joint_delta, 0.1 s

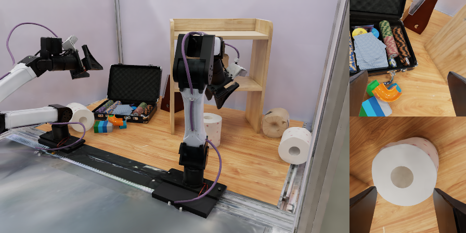R joints 13 77 70 -53 10 44, 311 -246 193, 52 -8 -85, -50 -83 -24, 67. L joints -5 11 36 -33 0 -27, 190 271 280, 99 -10 -14, -3 -89 46, 91. Camera -668 -616 553, 80 45 -38, 49 -87 0

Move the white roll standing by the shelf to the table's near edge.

R490521462490495472499
